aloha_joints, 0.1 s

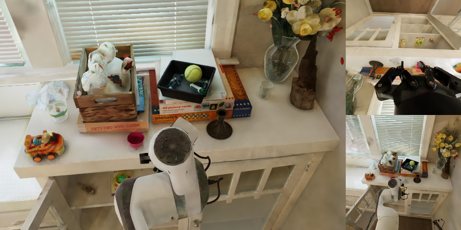R joints 13 -19 -27 -132 -15 149 6, 575 -157 480, 54 -11 -83, 18 98 -2, 56. Camera 84 -11 1170, 67 -23 -71, -33 -94 0
[0.230, -0.332, -0.476, -2.304, -0.261, 2.603, 0.104, 0.64]

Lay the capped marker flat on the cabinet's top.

[0.261, -0.251, -0.551, -2.066, -0.170, 2.439, -0.050, 0.65]
